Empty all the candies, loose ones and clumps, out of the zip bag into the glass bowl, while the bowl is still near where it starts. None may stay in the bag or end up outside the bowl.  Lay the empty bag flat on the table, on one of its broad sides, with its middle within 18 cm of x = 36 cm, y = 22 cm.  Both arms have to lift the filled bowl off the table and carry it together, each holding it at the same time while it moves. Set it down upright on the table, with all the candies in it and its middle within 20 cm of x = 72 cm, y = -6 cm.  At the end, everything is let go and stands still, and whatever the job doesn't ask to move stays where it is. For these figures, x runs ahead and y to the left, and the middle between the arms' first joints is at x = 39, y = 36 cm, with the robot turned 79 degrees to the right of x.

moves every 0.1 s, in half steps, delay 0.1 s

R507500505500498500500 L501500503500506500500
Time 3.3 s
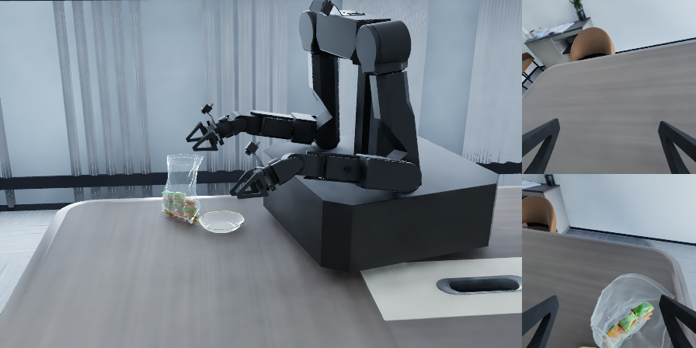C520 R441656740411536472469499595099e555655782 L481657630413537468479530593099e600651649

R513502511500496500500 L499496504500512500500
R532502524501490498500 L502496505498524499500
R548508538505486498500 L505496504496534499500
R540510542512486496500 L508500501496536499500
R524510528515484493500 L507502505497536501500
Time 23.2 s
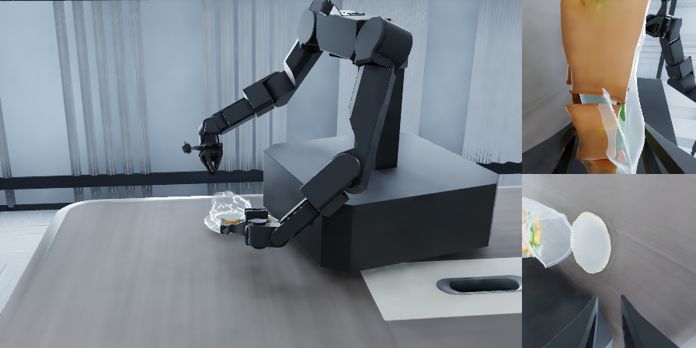C520 R458694773515575436463564567022e514621830 L494699680491523597499403523058e556638628

L487470502490502505490
L494472498490502503490
L497472503490504503490
L497474508490504503490
L499474508491504501490
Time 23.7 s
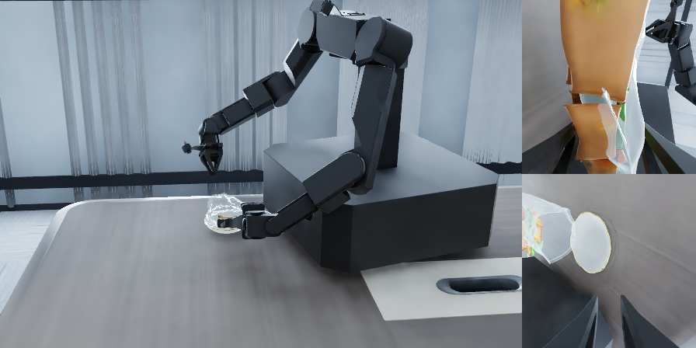C520 R458694773515575436463564567022e514621830 L492696682490531594497405531058e558636624

L498474506489502500490
L498474506489502502490
L497472508490504503490
L497474509490504503490
L493474508490504503490
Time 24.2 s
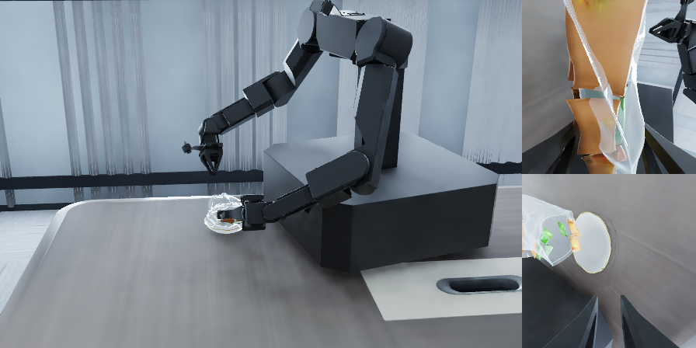C520 R458694773515575436463564567022e514621830 L492693685491540591495408539058e560634620

L489458513483502500490
L487446519473502499490
L490436528470506502490
L491442531470506502490
L491446537472506501490
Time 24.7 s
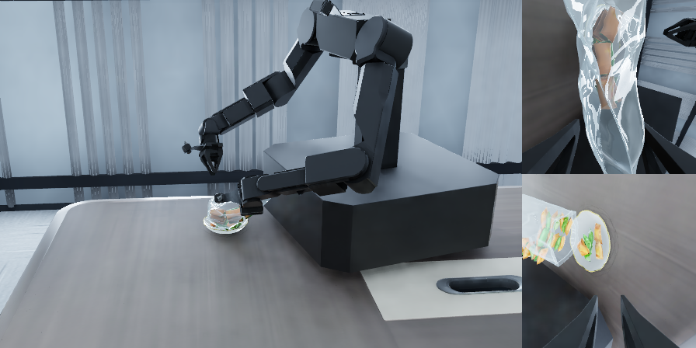C520 R458694773515575436463564567022e514621830 L490686690494558581490419558058e557630617

L490448541473506499490
L489450547468504499490
L489446560468506499490
L488450564469506497490
L487452565469508497490
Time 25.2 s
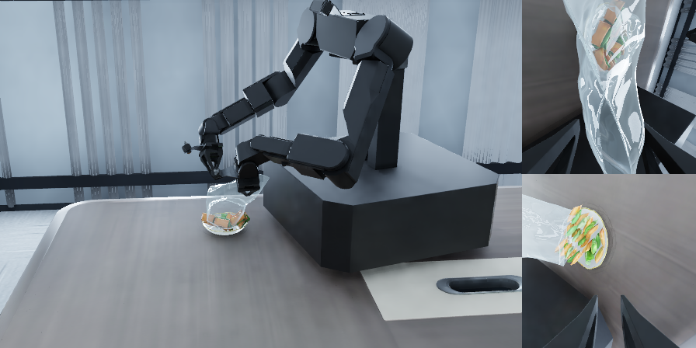C520 R458694773515575436463564567022e514621830 L488677699498580560485440579058e544626620

L486458569468508499490
L488460570468508499490
L501470558483506500490
L512480543497506503490
L523490525
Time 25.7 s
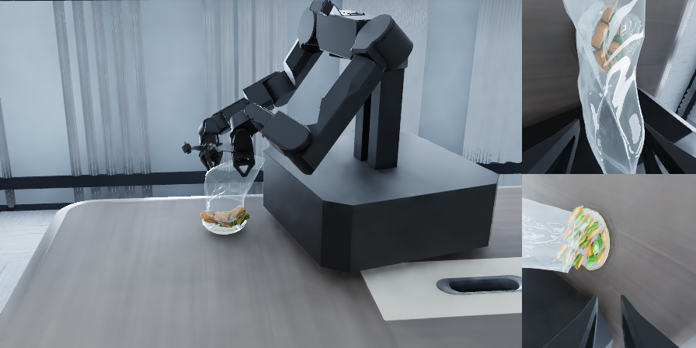C520 R458694773515575436463564567022e514621830 L486668714502591541487460590058e524621634

L527498520
L503498510
L475494499
L449492482
L439492469
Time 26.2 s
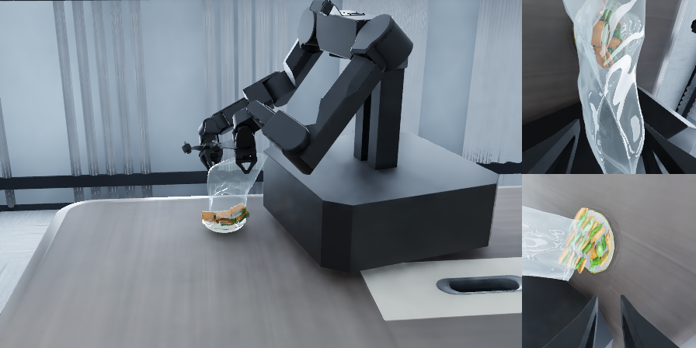C520 R458694773515575436463564567022e514621830 L487668717503591541488459591058e524621636

L463484485e491490501
L497484503e500504506
L518484521
L530486528
L520474526
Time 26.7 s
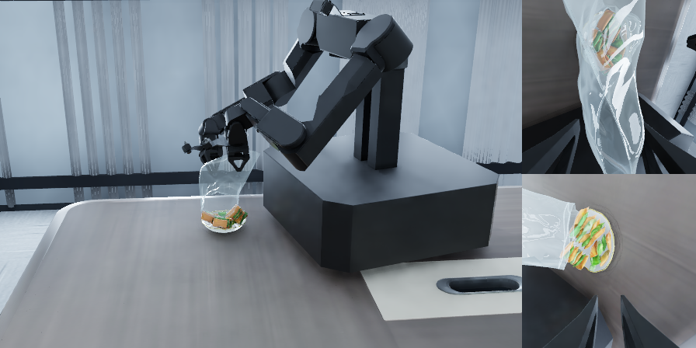C520 R458694773515575436463564567022e514621830 L482665715501592540486461591058e521618637

L506458525500504500490
L496446528
L489442526497502503490
L474460491493500502490
L462482459489498500490
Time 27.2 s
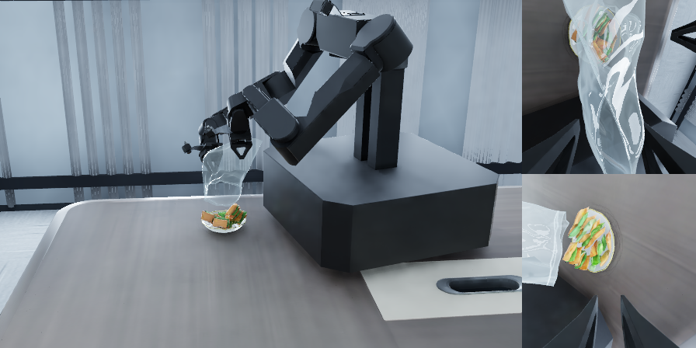C520 R458694773515575436463564567022e514621830 L483656721503592539486461591058e516615640

L450498433486492497490
L463506442489490496490
L461510442489490496490
L460508441489492496490
L445508423484490496490
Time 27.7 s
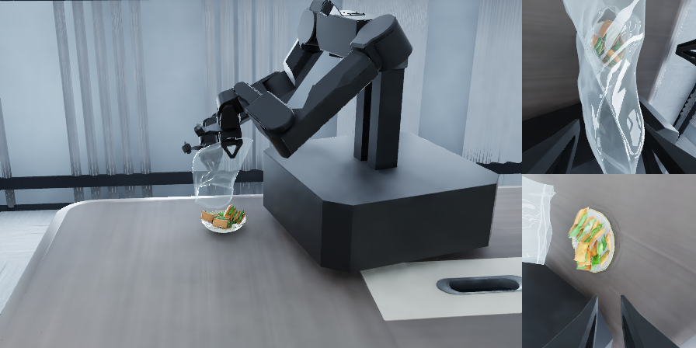C520 R458694773515575436463564567022e514621830 L475655713503594534483467593058e513609638

L461506437488492498490
L465512443489490496490
L463518442489492494490
L448520426485488495490e486456486
L461512442488490498490e488460487
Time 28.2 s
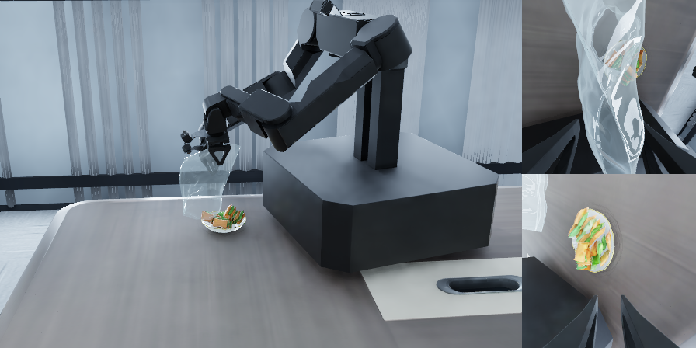C520 R458694773515575436463564567022e514621830 L466657702505596526477475594058e511603635

L461514437487492500490
L461522437489492496490
L453530424485486495490
L465516443491490497490
L466514447491492497490
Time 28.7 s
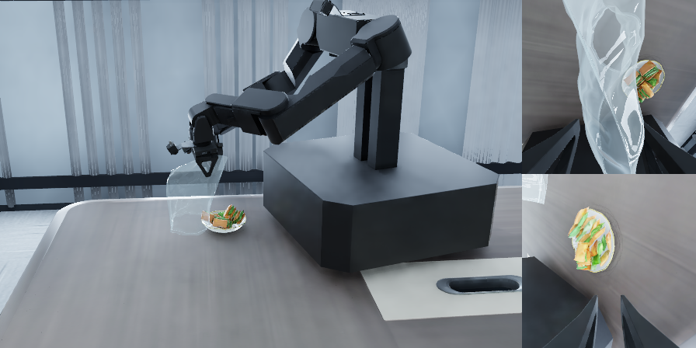C520 R458694773515575436463564567022e514621830 L457663689505598518471484594058e509597635

L459518443488492498490
L447524428486488497490
L464512447490490499490e486474510
L466512447488490498490e484474515
L458514445488494498490
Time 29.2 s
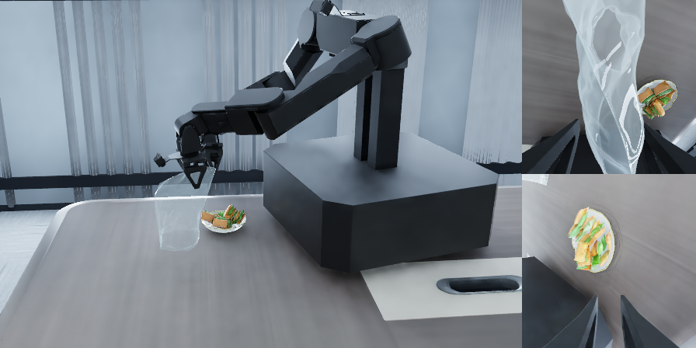C520 R458694773515575436463564567022e514621830 L450668679507599513466491594058e506595638

L448522432486490497490
L465514443488490498490
L469520444487490500490
L464530447489492500490
L474538459492492499490
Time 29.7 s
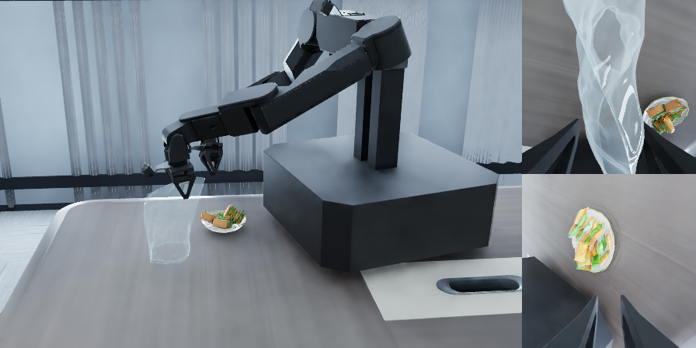C520 R458694773515575436463564567022e514621830 L442674670509599507464497593058e503593645

L490540469494492498490
L500534477496494499490
L508532484497494497490
L507518492497498497540
L501506492498500499540
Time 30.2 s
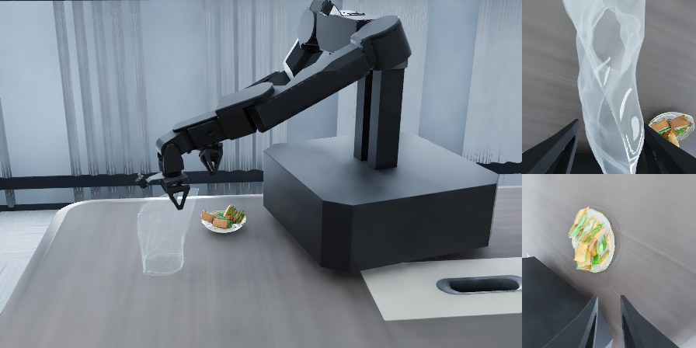C520 R458694773515575436463564567022e514621830 L439680666509600504460500592060e501595653

L500502494498500499538
L501502490498498499518
L501502492
L501502492
L502502494
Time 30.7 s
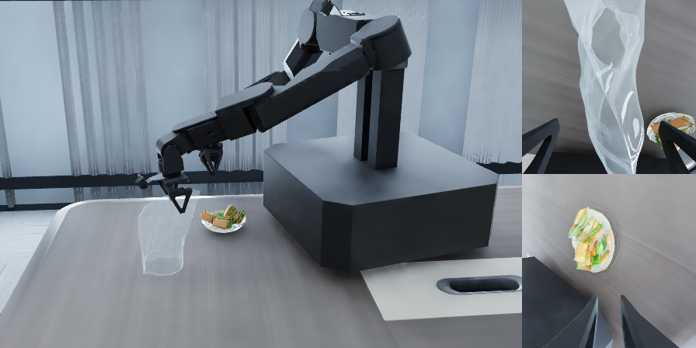C520 R458694773515575436463564567022e514621830 L438680666509600504460500592099e501595654

L501502496
L503490499
L504480499
L506448506
L510426501
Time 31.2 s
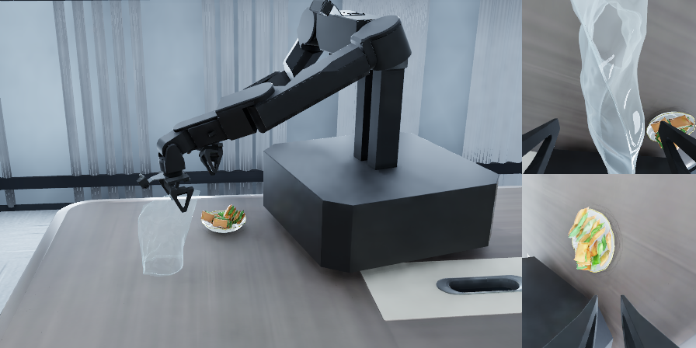C520 R458694773515575436463564567022e514621830 L441679667511599504459501591099e501594652

L504402501501506504500
L502392507500506506500
L500430513502508505500
L497470508503506503500
L500494500
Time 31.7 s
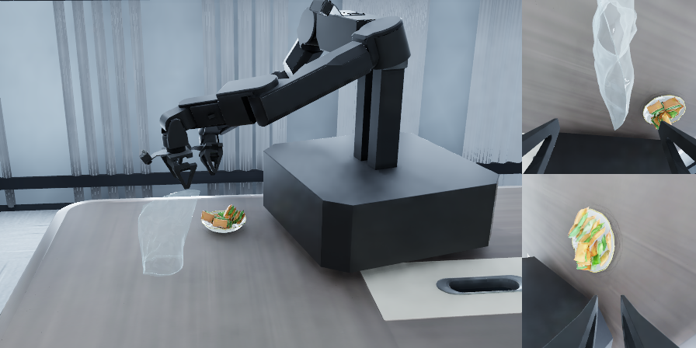C520 R458694773515575436463564567022e514621830 L442662668509600503460501592099e503587640

L499496496
L499496496
L498494495
L499496496
hold
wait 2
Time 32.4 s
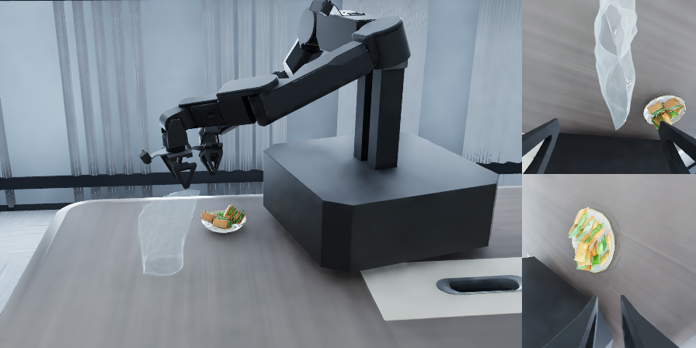C520 R458694773515575436463564567022e514621830 L442662667509600503460501592099e503586639

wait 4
L515498505
L530498511
L550496520
L565494527
L570498536502506501500
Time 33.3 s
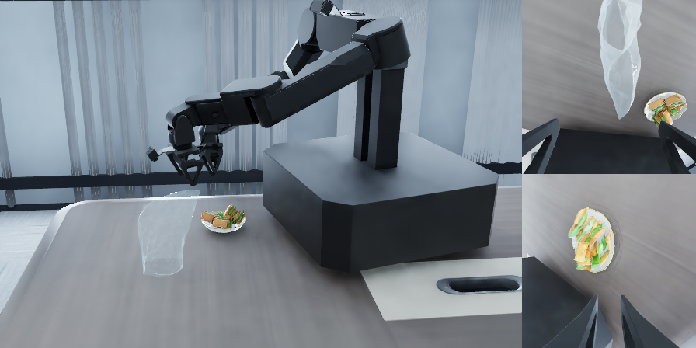C520 R458694773515575436463564567022e514621830 L448660668509600502458502591099e505587635

L570506542504508499500e518510473
L571508545506506500500e519514477
L568508535504506501500
L565522543510504501488
L560534553516502502488
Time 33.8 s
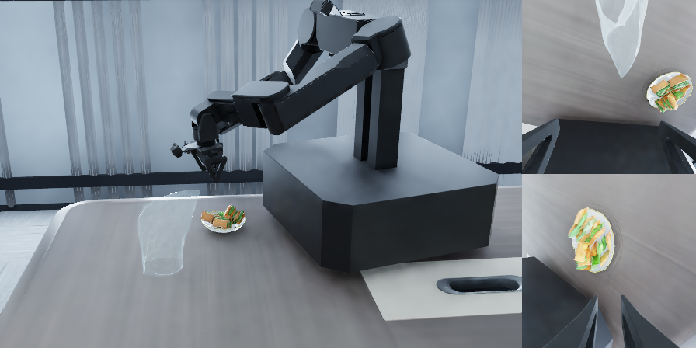C520 R458694773515575436463564567022e514621830 L464660676507600505459499591097e510591628

L554536558521502501493
L547542553523502502487
L537546550522498504487
L536550549523498502493
L532550554525500502487
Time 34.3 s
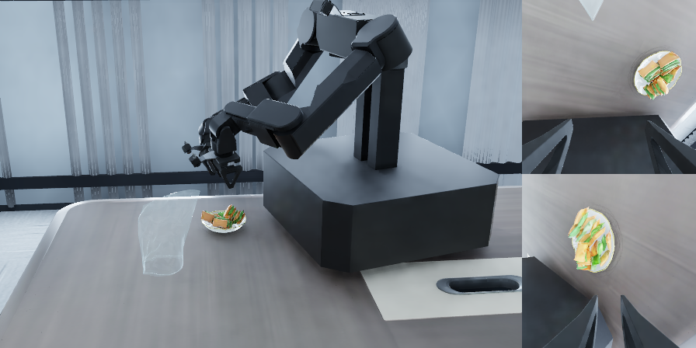C520 R458694773515575436463564567022e514621830 L475670688504598521460482590073e519607627

L527552550524498504486
L525552549525496502492
R501504492501500496500 L523556549525496501486
R502508484503500492500 L515560548526496503486
R501508475500498494500 L509558539523496502493e547560528
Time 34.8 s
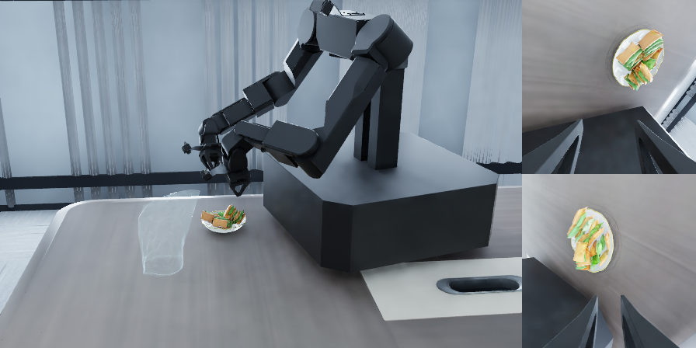C520 R458695774515576437465564568022e514622829 L480682700499591542462461584047e530623630

R504516453502498488500 L509562541523496500486
R512530432505498481500 L500562549525494502486
R512530426500496481500e466522452 L502560541522494499492
R508540435501496485500e463520449 L500568530518496498491
R505550455504498484500 L494574523515496499491
